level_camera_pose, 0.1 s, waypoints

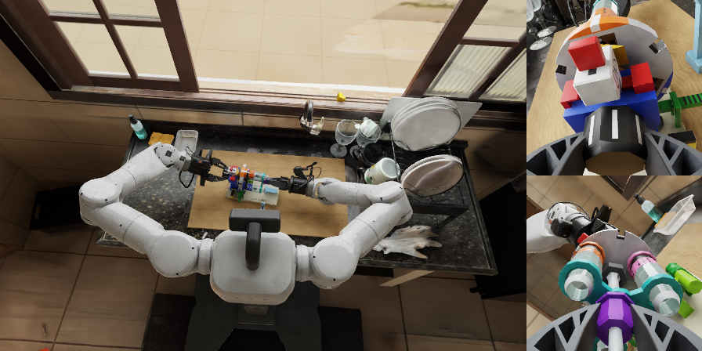R 36 1098 552, -98 0 18, 11 77 63, 22. L -141 1094 586, 86 51 -3, -19 26 -95, 40. Camera 1209, 1 88 47, 100 -1 0
R509775388402500518511577563022 L465773397586551497481526405040

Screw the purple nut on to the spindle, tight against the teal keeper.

R509774388402499518505594533000 L465773397586551497481526405000
